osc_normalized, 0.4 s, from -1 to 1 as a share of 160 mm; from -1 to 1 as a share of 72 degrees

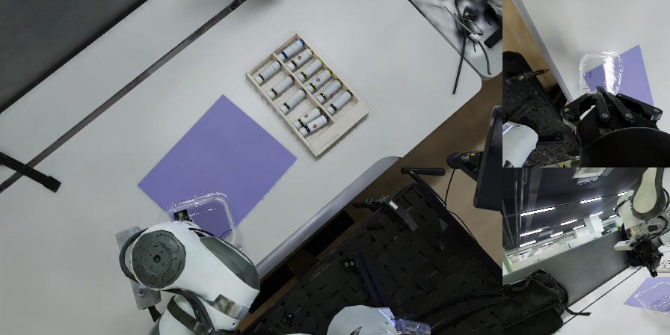R 398 121 167, 0 0 -100, 93 -38 0, 0. Camera 361 1 1001, 9 -8 -99, -66 -75 0

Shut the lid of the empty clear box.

[0.003, 0.000, 0.206, -0.001, 0.000, -0.002, -0.34]
